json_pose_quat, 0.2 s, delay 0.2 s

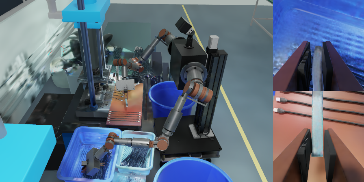R 419 17 97, 0 50 -87, 100 1 1, 13. L 723 561 -52, 61 -5 -79, 6 -99 11, 11. Camera 492 1561 1219, -8 -82 -56, -99 10 0
{"right": {"position": [0.419, 0.017, 0.097], "rotation": [0.180, -0.679, -0.688, -0.182], "gripper": 0.013}, "left": {"position": [0.723, 0.561, -0.052], "rotation": [0.044, 0.945, 0.049, 0.322], "gripper": 0.011}}

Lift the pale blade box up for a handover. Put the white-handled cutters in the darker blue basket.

{"right": {"position": [0.424, 0.033, 0.101], "rotation": [0.180, -0.677, -0.690, -0.182], "gripper": 0.000}, "left": {"position": [0.723, 0.561, -0.062], "rotation": [0.045, 0.944, 0.052, 0.322], "gripper": 0.000}}
